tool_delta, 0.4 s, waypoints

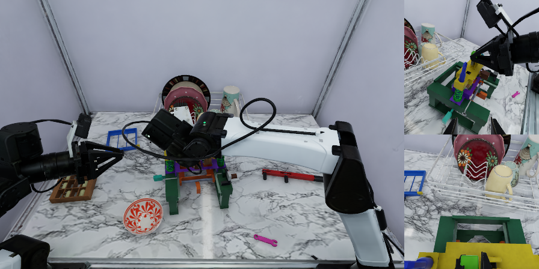R -42 420 475, -10 54 83, 99 -5 15, 13. L -211 394 387, 86 19 48, 52 -25 -82, 32. Camera 652, 1 64 77, 100 -2 0

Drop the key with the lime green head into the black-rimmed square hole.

R499494503502506507487 L500500500500500500501
